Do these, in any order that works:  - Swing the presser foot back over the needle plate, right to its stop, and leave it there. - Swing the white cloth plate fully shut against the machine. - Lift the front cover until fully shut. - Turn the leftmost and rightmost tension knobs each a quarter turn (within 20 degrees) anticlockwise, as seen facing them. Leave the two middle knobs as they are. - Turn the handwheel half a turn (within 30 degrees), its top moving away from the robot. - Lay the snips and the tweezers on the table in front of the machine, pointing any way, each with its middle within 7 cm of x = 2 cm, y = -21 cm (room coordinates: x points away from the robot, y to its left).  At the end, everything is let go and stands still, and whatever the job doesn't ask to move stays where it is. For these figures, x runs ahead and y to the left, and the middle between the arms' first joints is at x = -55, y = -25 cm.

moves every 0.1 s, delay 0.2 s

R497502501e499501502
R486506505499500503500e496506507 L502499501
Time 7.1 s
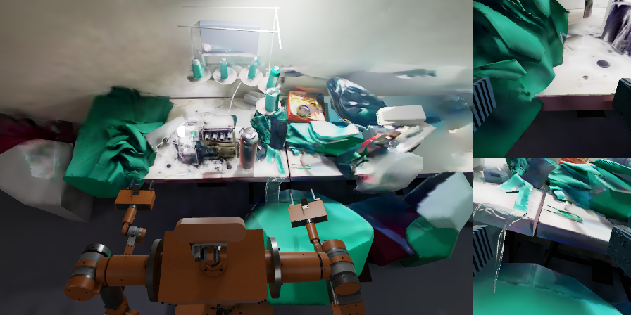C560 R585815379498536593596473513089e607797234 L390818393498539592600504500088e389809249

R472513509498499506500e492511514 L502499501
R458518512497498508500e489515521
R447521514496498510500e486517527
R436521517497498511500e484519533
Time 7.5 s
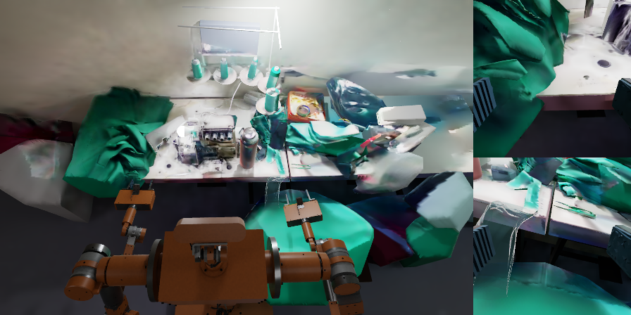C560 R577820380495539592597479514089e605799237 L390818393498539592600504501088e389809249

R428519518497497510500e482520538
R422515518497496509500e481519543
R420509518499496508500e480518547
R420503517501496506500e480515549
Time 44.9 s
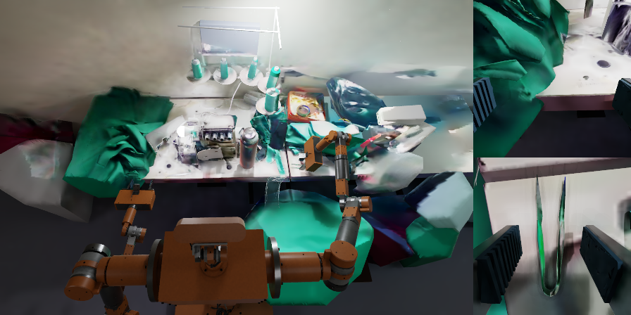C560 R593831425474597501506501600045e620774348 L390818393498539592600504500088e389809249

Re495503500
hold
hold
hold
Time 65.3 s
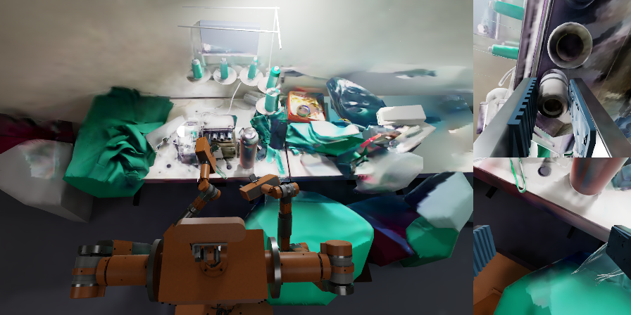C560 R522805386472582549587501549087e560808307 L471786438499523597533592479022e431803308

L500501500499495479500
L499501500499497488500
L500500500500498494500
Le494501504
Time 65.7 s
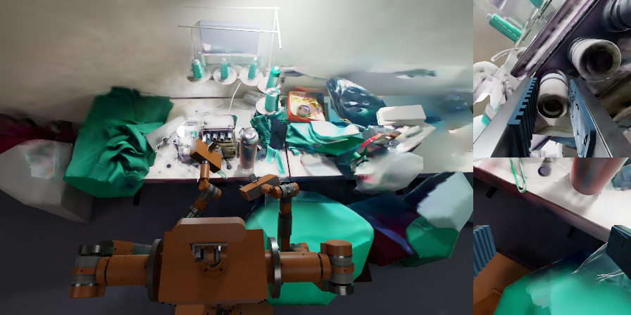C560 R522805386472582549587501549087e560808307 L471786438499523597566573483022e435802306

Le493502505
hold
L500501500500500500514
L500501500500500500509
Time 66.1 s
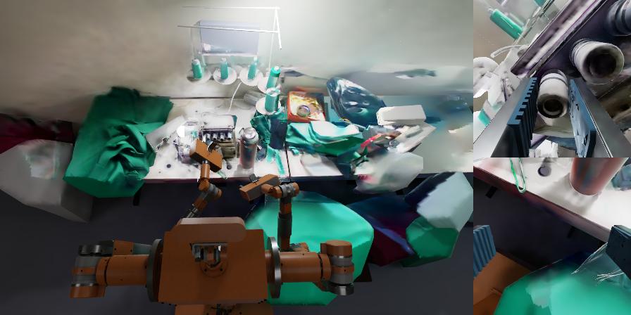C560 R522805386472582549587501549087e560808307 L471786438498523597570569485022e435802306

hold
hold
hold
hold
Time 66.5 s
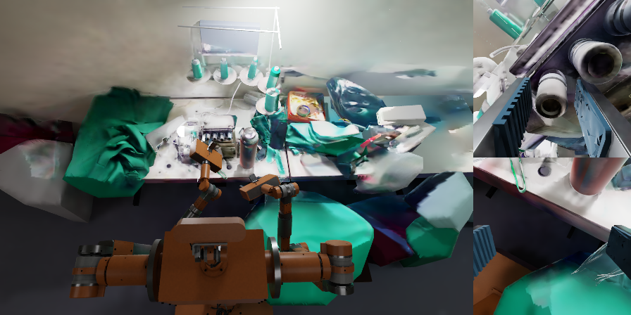C560 R522805386472582549587501549087e560808307 L471786438498524597570569484031e435802306

hold
L500498495
L500497490
L498495482
L496493476e488508491
L476498479497504495510e469513493
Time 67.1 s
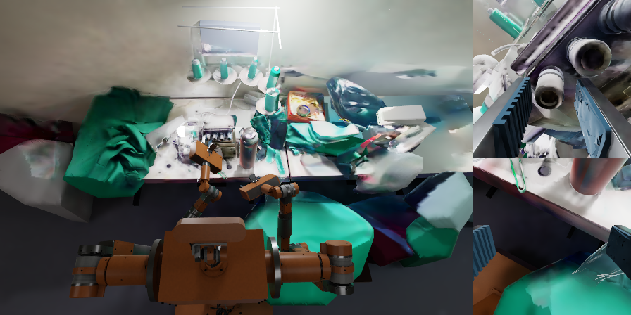C560 R522805386472582549587501549087e560808307 L471786437498524597570569484031e435803305

L456502486495508491510
L442506492494508490517
L439507496493509490512
L440507505492510490517
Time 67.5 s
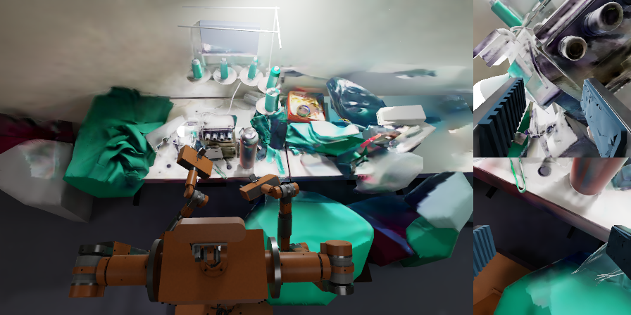C560 R522805386472582549587501549087e560808307 L459785428508529595575561475044e420808301

L442507514491509490512
L445507527490510491517
L449508536488511492511
L451508544488510493516
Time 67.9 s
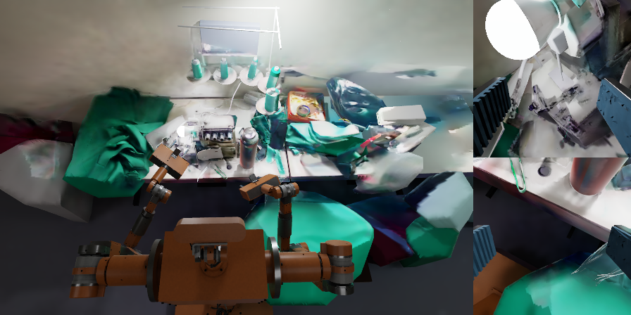C560 R522805386472582549587501549087e560808307 L436791429529539588579542455068e389807307

L455507548488510492511
L464506553490508495507
L470505558493506498500
L483506558494506498500
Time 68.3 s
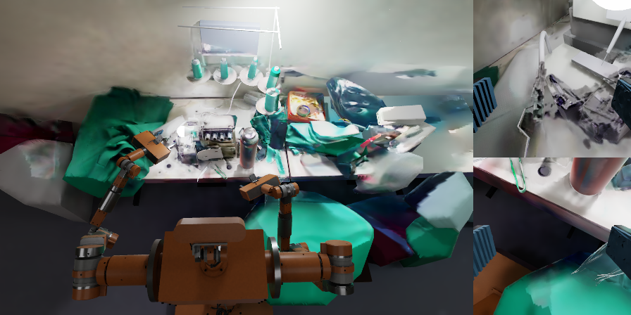C560 R522805386472582549587501549087e560808307 L418796447548549573574522437087e359790325

L487506557495505498500
L494508535498502499500
L499512514
L502512502
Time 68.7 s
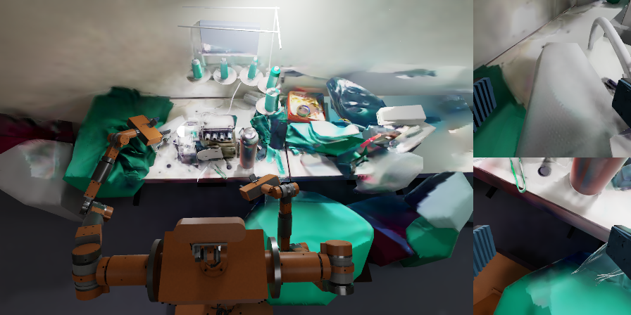C560 R522805386472582549587501549087e560808307 L410799469555553565569515429088e357773343

L501510500
L501505500
hold
hold
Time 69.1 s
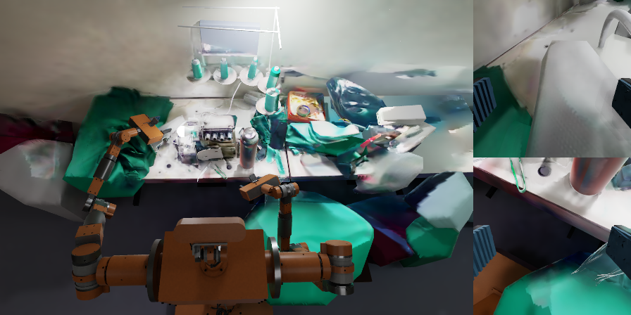C560 R522805386472582549587501549087e560808307 L411803471555553565569515429088e359772346

hold
L502499497
L505499494
L511500488
L516500482
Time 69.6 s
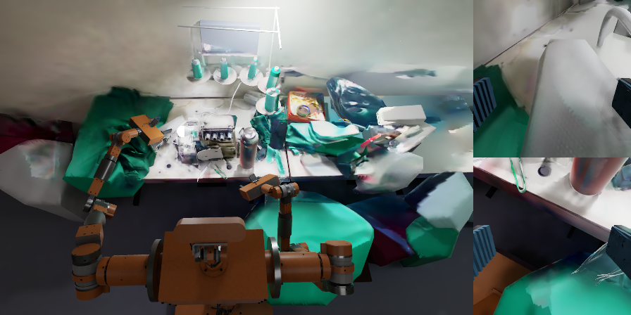C560 R522805386472582549587501549087e560808307 L412803470555553565569515429088e360773345

L520501479500495498500
L522502479501490496500
L525503481502489497500
L527503483502489498500
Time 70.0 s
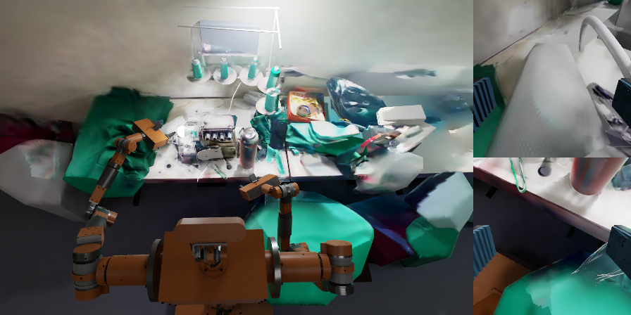C560 R522805386472582549587501549087e560808307 L418803464552551568574514434088e361780339

L525502489501494498500
L521502494
L513500498
L508500499
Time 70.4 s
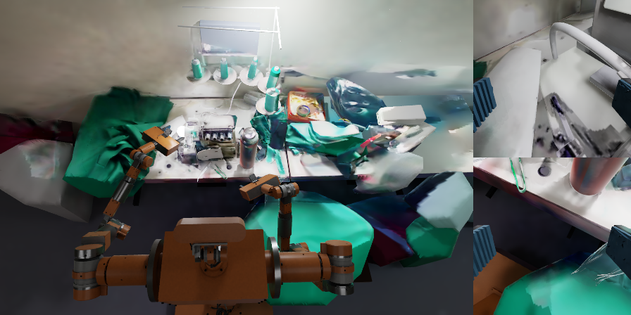C560 R522805386472582549587501549087e560808307 L428804458545549575581513443088e371792331

L504500500
hold
hold
hold
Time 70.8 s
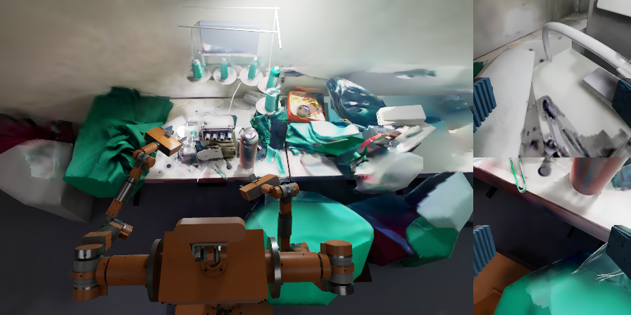C560 R522805386472582549587501549087e560808307 L430805458545549575581513443088e373792331

hold
L501500500
L502500500
L502500500
L502500500
L502500500
hold
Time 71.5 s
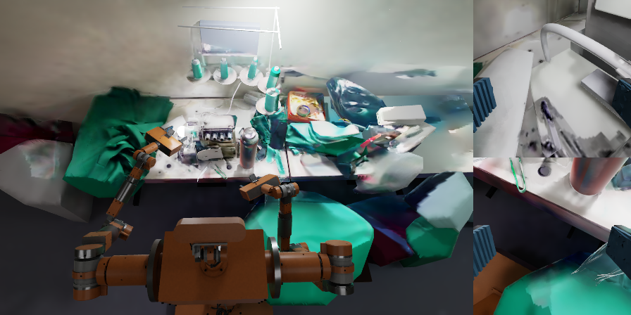C560 R522805386472582549587501549087e560808307 L431805458545549575581513443088e374792331

L502500500
L502500500
L502500500
L502500500
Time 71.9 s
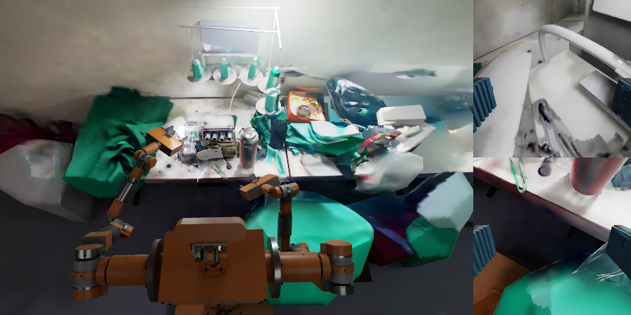C560 R522805386472582549587501549087e560808307 L432804458545549575581513443088e374793332

L500500500
hold
hold
hold
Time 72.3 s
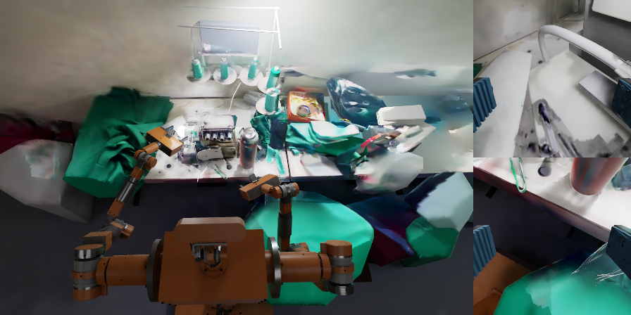C560 R522805386472582549587501549087e560808307 L432804458544549575581513443088e374793332

L495497501500500500460
L489495502500500500460
L477492508498499502460
L466491513496497503460
L460493524491494506460
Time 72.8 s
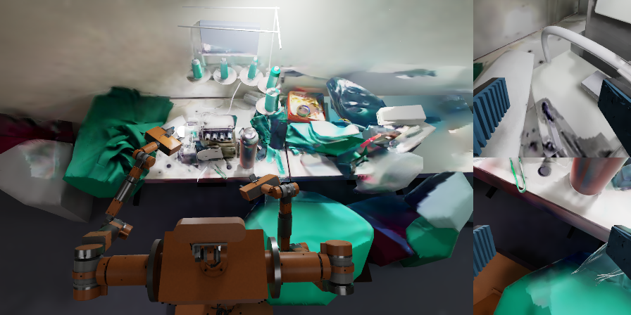C560 R522805386472582549587501549087e560808307 L430803458545550574581512443060e373791333

L460499532487491508466
L461496536487491509478
L461497535486491509490
L465499532488492508500
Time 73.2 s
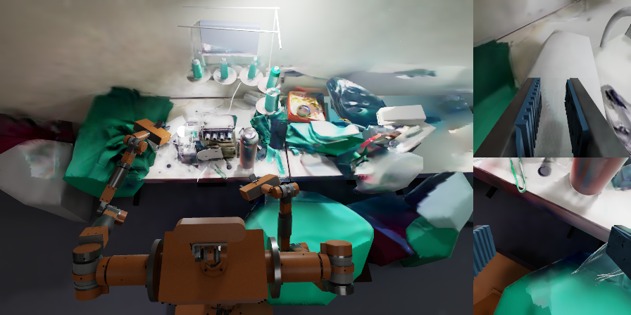C560 R522805386472582549587501549087e560808307 L414803466534562570585512448017e369781342

L471504527489493507500
L484514516494496504500
L496521507
L499528502
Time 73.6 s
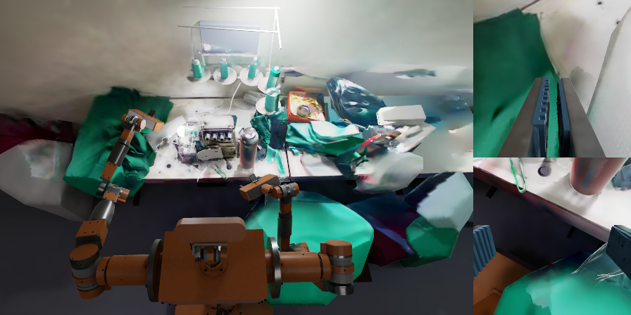C560 R522805386472582549587501549087e560808307 L398805480518578560589513457005e374762359

L499530500
L499522499
L500514499
L500507500
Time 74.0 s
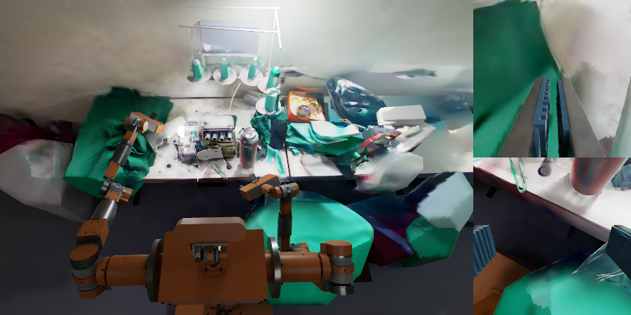C560 R522805386472582549587501549087e560808307 L398815481517579559589513457005e377762359

L500502500
hold
hold
L502500497
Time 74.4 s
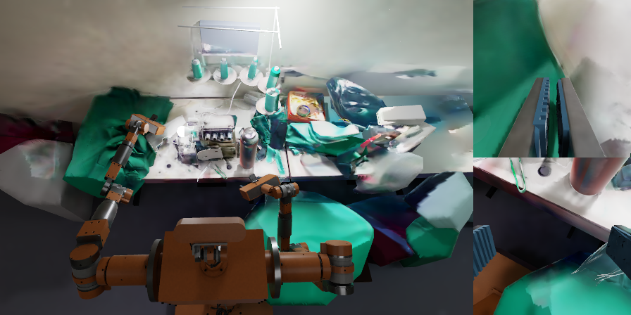C560 R522805386472582549587501549087e560808307 L398817481517579559589513457005e377764359

L505500493
L509501485
L513501479
L513503475499496497500
L513502472498492494500
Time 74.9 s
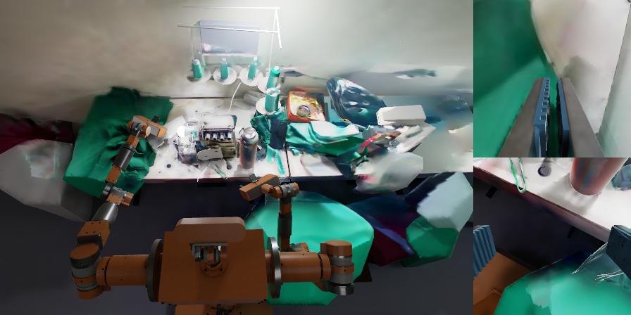C560 R522805386472582549587501549087e560808307 L400817478517579559589513457005e377767357

L513502472497487492500
L515502473497484490500
L516502478498490494500
L515502482499497498500
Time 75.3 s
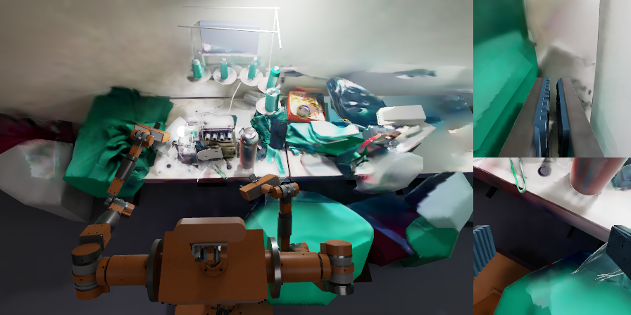C560 R522805386472582549587501549087e560808307 L406817466515579560596503471005e377778348

L510500489
L506501493
L503501497
hold
